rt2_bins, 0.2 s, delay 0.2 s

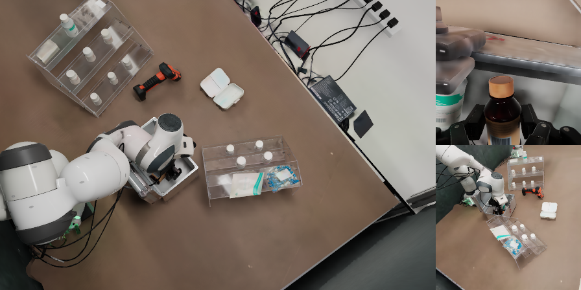R 342 -104 34, -25 -3 -97, 25 -97 -3, 42. Camera 299 -515 1493, 18 25 -95, 82 -58 0

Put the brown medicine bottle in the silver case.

0 128 128 128 128 128 128 246
